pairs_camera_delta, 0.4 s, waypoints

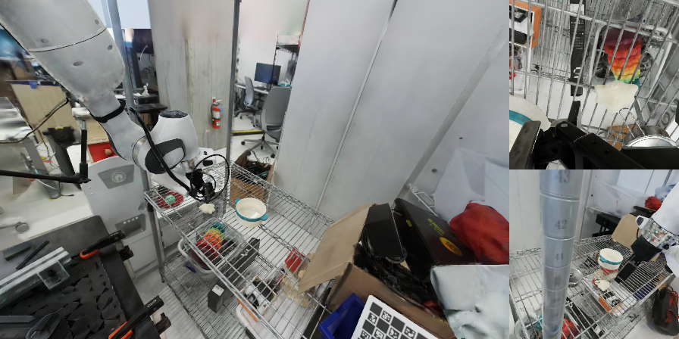R -213 109 726, -1 75 66, -89 -30 33, 88. Camera 587, 12 -86 -49

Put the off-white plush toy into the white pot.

position x=+13 y=+54 z=+88 rotation rx=+2.0 ry=+0.9 rz=+0.5
